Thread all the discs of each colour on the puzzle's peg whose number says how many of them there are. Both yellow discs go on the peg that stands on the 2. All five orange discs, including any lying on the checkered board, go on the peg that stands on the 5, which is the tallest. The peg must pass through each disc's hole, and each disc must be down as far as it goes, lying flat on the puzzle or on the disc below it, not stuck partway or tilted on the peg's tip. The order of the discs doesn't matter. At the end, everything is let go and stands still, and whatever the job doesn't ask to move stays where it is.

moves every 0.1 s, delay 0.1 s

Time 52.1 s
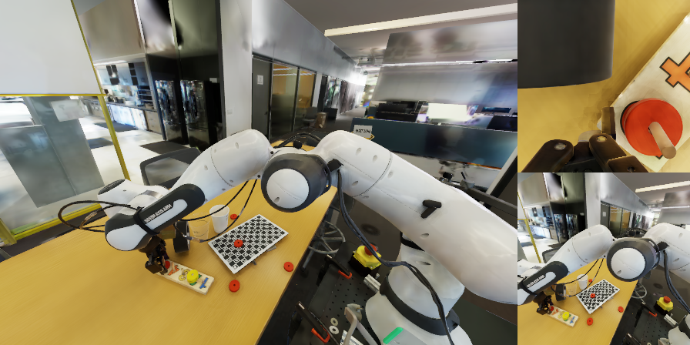C526 R420654361519598507533501405052e519547337

R501485500
R501468500
R501452499
R508439497499497500500
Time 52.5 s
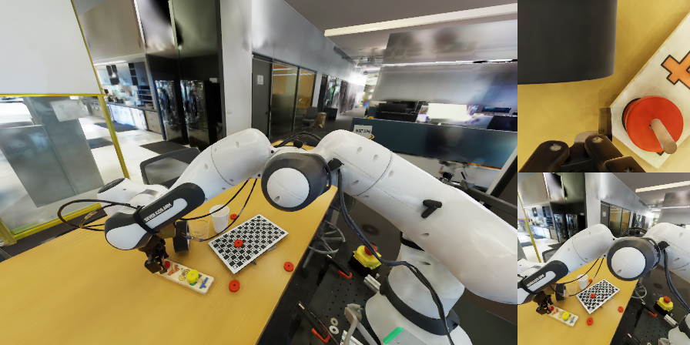C526 R419652361518598508533501405054e520545337

R516432495498495500500
R538436489496491500500
R558443486495487500500
R578457482495484501500
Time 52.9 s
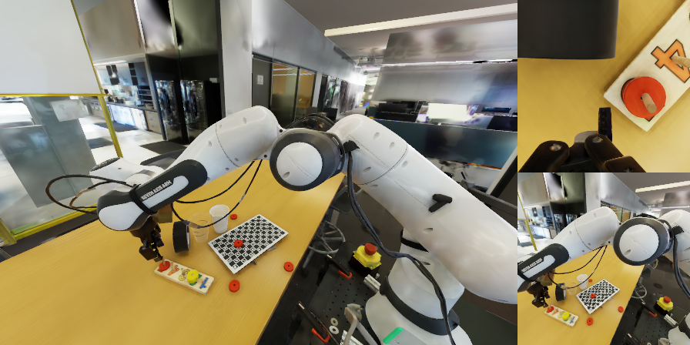C526 R419636361514599508536502407054e524533338

R595469479495483501500
R614488474495481499500
R634512465495480496500
R648539458494480493500
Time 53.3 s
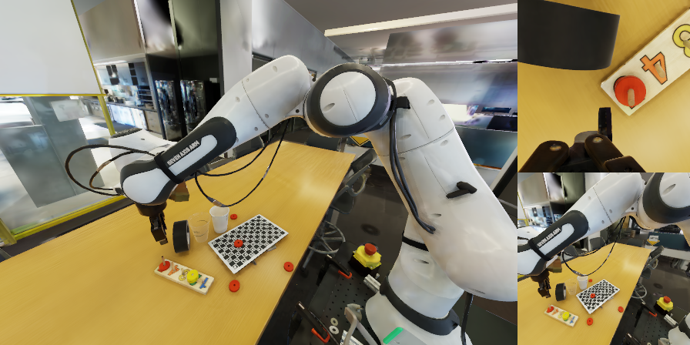C526 R427617361500600509548508413054e538511339

R658557453493480491500
R656568454493481490500
R645567459493482492500
R614554469494485496500
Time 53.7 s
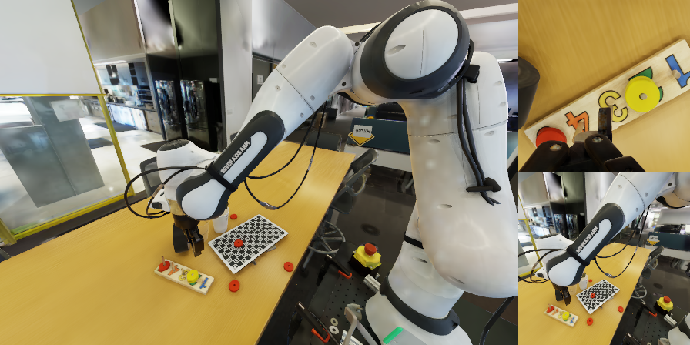C526 R451624354499600506561506421054e553497336

R576533481496488501500
R542516492498491503500
R523510497499492503500
R510506500499494503500
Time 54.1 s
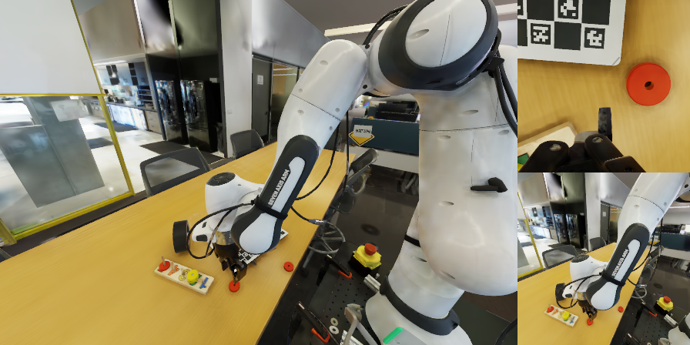C526 R481643345503600501571498430054e559493335

R504506503500495503500
R500505505500496502500
R498506506500496502500
R496504506500497501500
